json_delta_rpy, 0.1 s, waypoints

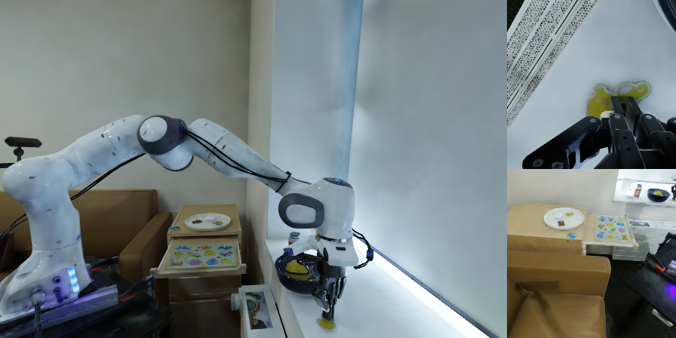R 380 -645 56, -2 2 -100, 98 -19 -2, 11. Camera -204 -851 506, 79 60 -13, 61 -79 0

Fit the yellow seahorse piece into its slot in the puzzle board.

{"arm": {"position": {"x": 1.3, "y": 9.5, "z": 73.9}, "rotation": {"roll": -0.1, "pitch": -0.3, "yaw": 9.7}, "grip": 0.00}}
